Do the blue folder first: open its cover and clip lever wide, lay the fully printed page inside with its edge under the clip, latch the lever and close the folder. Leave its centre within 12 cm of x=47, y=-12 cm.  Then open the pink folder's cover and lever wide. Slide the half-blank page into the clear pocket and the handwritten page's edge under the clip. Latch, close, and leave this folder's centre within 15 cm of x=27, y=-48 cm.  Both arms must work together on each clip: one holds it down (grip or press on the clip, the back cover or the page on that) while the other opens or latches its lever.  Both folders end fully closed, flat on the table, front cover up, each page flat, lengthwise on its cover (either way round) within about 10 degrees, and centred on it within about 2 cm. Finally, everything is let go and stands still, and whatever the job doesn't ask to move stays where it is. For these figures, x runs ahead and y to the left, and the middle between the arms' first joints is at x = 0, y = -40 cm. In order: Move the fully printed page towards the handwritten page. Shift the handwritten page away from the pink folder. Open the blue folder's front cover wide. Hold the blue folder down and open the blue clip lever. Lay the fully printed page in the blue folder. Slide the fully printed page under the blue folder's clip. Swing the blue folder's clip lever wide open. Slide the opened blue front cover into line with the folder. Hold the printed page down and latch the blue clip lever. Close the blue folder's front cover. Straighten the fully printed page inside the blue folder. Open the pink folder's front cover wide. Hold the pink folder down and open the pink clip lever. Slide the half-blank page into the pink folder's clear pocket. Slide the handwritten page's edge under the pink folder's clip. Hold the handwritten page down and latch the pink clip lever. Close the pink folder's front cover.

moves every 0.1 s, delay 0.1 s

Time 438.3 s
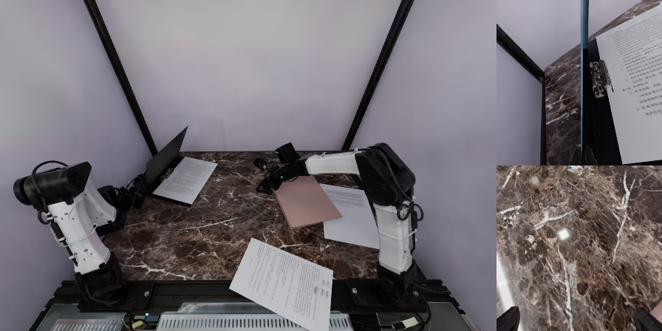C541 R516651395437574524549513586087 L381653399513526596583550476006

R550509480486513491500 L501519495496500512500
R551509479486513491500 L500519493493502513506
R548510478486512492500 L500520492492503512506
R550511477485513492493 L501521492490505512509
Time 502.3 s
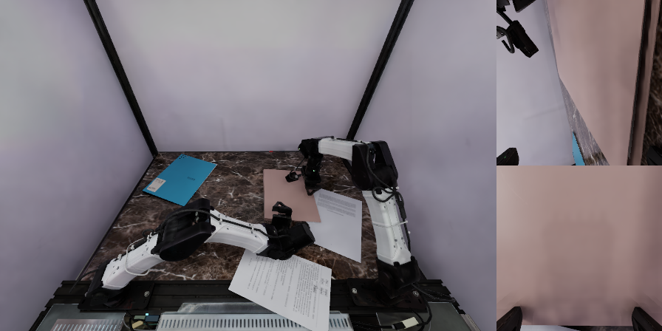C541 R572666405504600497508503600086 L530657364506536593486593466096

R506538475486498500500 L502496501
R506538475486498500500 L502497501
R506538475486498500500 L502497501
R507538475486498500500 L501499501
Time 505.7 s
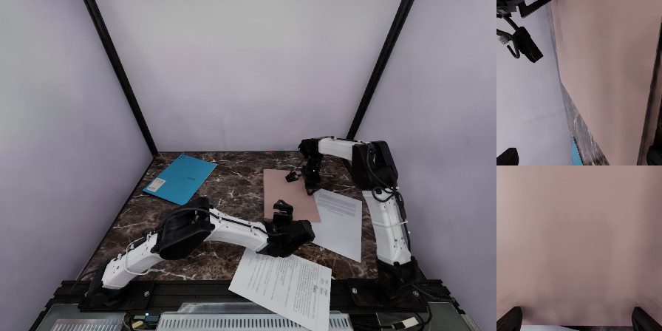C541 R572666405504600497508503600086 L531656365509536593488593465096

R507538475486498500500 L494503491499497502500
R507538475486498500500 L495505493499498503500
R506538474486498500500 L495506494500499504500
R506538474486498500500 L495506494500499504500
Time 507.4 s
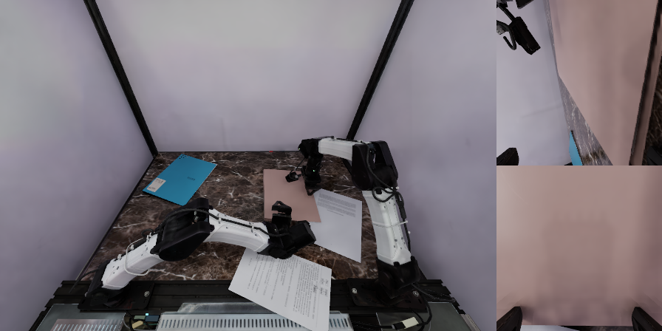C541 R572666405504600497508503600086 L529656364505537593489593464096

R507538475486498500500 L500504500
R507538475486498500500 L500503500
R507538475486498500500
R506538474486498500500
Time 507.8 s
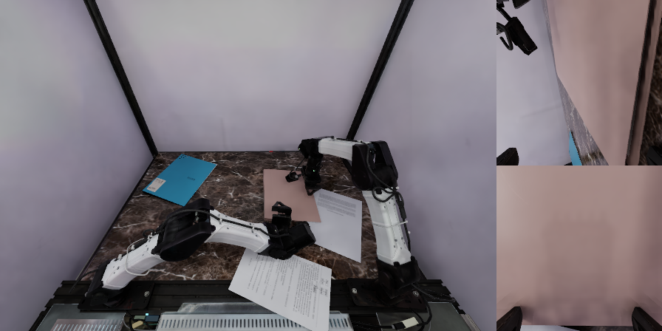C541 R572666405504600497508503600086 L529657364505537593488593464096

R506538474486498500500
R506538474486498500500
R507538475486498500500 L500499502
R507538475486498500500 L501499504
R507538475486498500500 L501499506
R506538475486498500500 L501499508
R506538474486498500500 L501500509
R506538475486498500500 L500500511
R507539475486498500500 L501500511
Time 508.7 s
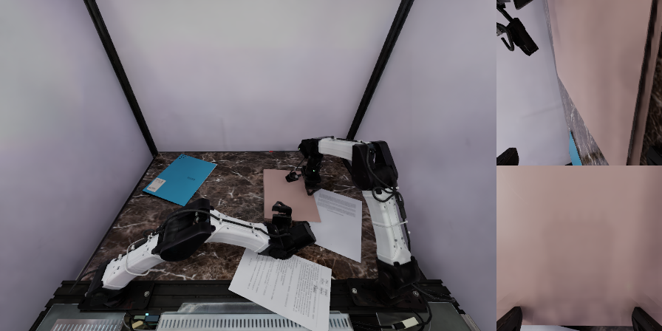C541 R572666405504600497508503600086 L530657364505536593489593464096

R507538475486498500500 L501500512
R507539475486498500500 L500501514
R506538474486498500500 L500501515
R506538475486498500500 L500502515
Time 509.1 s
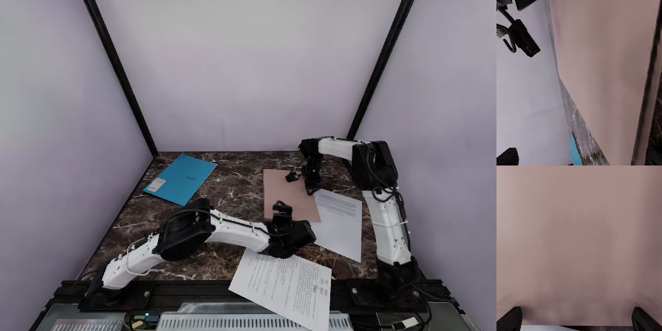C541 R572666405504600497508503600086 L530657365505536593488593465096

R506538475486498500500 L500502515
R507538475486498500500 L501502514
R507538475486498500500 L501502514
R507539475486498500500 L501502512
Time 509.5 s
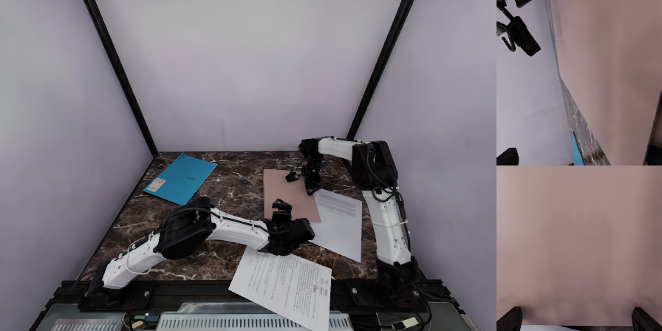C541 R572666405504600497508503600086 L530657367504535593488593465096

R506538474486498500500 L501502510
R506539474486498500500 L502502508
R506539475486498500500 L502502507
R507538475486498500500 L502502507
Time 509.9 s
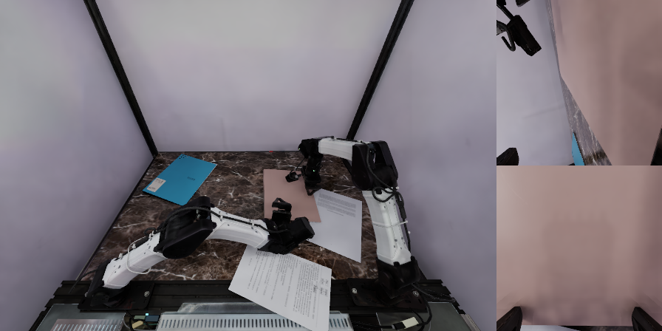C541 R572666405504600497508503600086 L530657368504535593488593465096

R507538475486498500500 L501502507
R507538475486498500500 L501502505
R506538475486498500500 L501501502
R506538474486498500500
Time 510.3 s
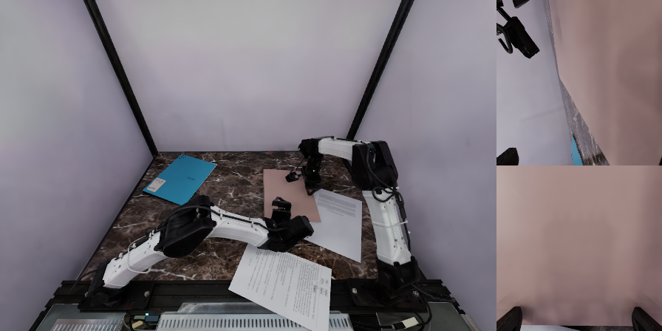C541 R572666405504600497508503600086 L530657370505536593488593464096

R506539474486498500500
R507538475486498500500
R507538475486498500500
R507538476486498500500
R506539474486498500500
R506538474486498500500
R506539474486498500500 L500500502
R507538476486498500500 L500500504
R507538476486498500500 L501499505
R507538475486498500500 L501499506
R505526481490499500500 L501499506
R503514488494499500500 L500499506
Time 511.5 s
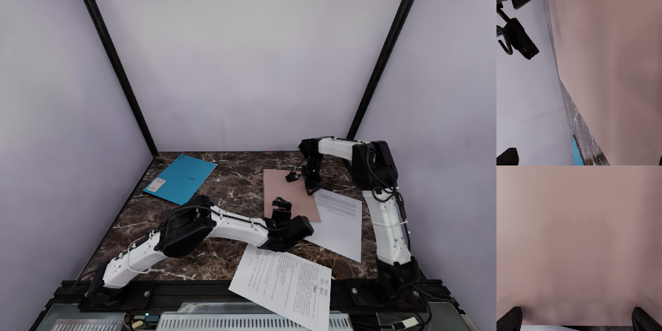C541 R572666405504600497508503600086 L530657370505537593487593464096

R503503494496500500500 L500499506
R504492499499500500500 L500499505
R510482498 L500499505
R514472497 L500499502
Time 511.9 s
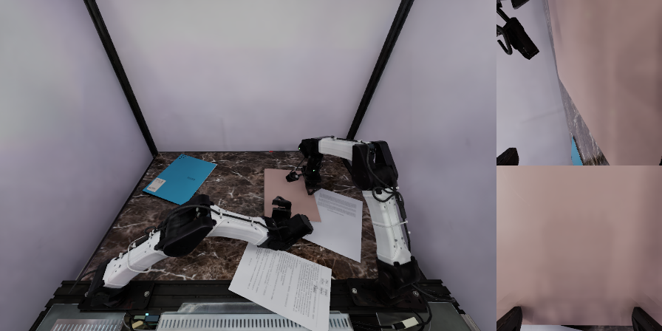C541 R572666405505600498508502600086 L530657371506537593488592464096

R520466493499506503500 L499499499
R525460490500512505500 L499499496
R531458486501519507500 L499499495
R532453482503523508500 L499499495
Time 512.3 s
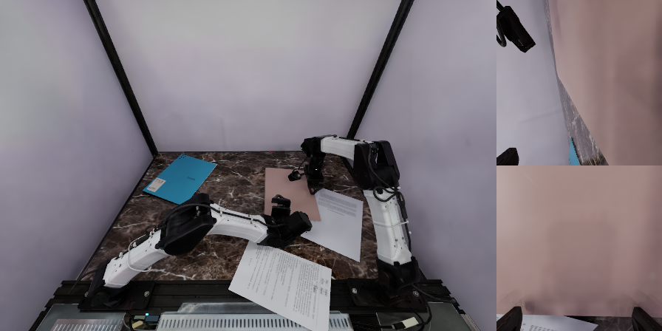C541 R577664404506600496513503599086 L530657373506537593490592463096

R529450480504525509500 L498500495501500501486
R526452481505526510500 L497502494500500499486
R525456481504526511506 L496503493500500498474
R525459480504527511506 L495504491500500496483
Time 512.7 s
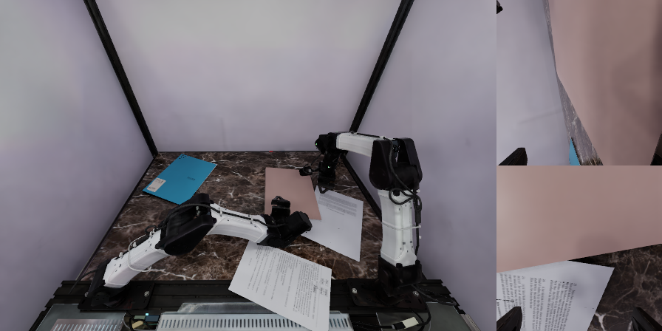C541 R587656399502600496535503593087 L530657373506538593490592463080

R525460481504527510506 L495503491500499494478
R524459481505527510500 L497498491501499491488
R523459482506527510500 L500492491501499489482
R523460482505526510500 L500489491501499488489
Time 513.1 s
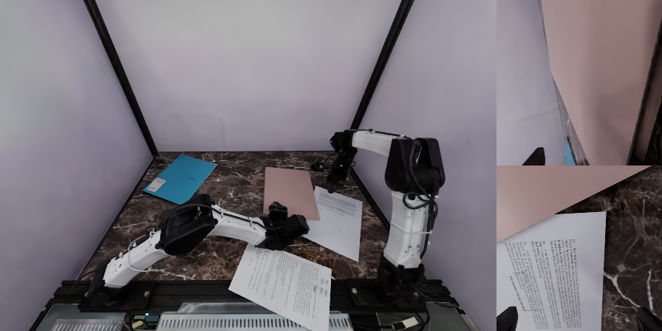C541 R596651394497600498558504581093 L528661372506538592491592463054

R516466486505519509500 L501486491501499490493
R507472491504512508500 L501484492501499489490
R499479491503506507500 L501481492501499488490
R496481493502503506500 L500480491501499484484
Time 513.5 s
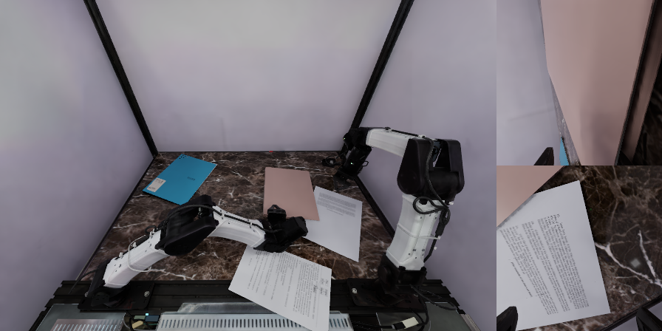C541 R602646392493600502572504570093 L528663371506538592495593463040

R496481493502502505500 L500478491501498481490
R497479494503501505500 L501473492500498477485
R497479494503501505500 L504470492500497474490
R498480495503501504500 L504469492500496472489
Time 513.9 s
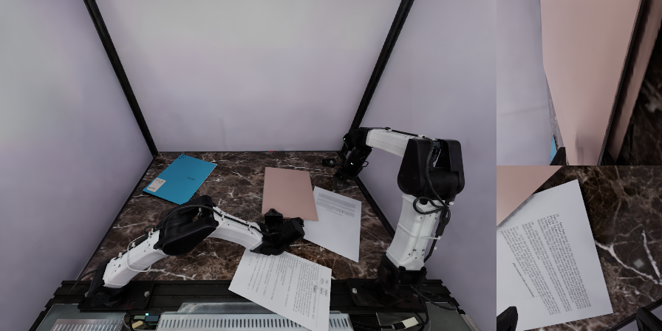C541 R601646391491600501572505569093 L526664370507537592503593462021

R499485496502501503500 L503470493501496471495
R500493497 L501473493501495471495
L500474493501494472500
R501502501 L500474494502493472500
